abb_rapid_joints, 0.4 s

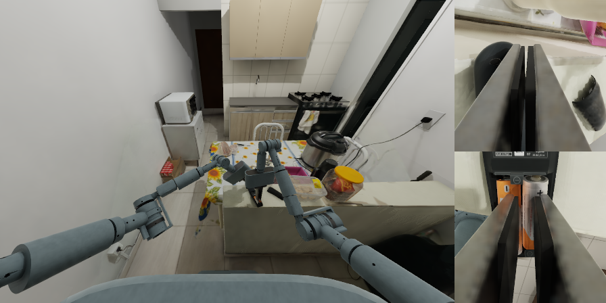R joints 151 -98 -101 -64 6 130 3, 485 -176 56, -19 -4 -98, 22 -98 0, 8. L joints -140 -106 145 -53 -47 56 -59, 606 -145 31, 13 -64 -76, 15 -74 65, 1. Base. Camera 69 -5 694, 79 0 -61, 0 -100 -1
T_ROB_R: MoveAbsJ [150.6,-97.5,-100.9,-63.7,5.9,129.8,2.7], vmax, fine, tool0;
T_ROB_R: g_MoveTo 8.0;
T_ROB_L: MoveAbsJ [-139.9,-106.1,145.2,-53.5,-47.2,56.2,-58.9], vmax, fine, tool0;
T_ROB_L: g_MoveTo 1.2;
Set_base [0.0,0.0,0.0];

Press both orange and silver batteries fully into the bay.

T_ROB_R: MoveAbsJ [149.0,-97.5,-101.0,-64.4,5.7,128.9,2.9], vmax, fine, tool0;
T_ROB_R: g_MoveTo 6.7;
T_ROB_L: MoveAbsJ [-140.5,-106.6,145.4,-52.3,-47.3,56.9,-58.8], vmax, fine, tool0;
T_ROB_L: g_MoveTo 2.2;
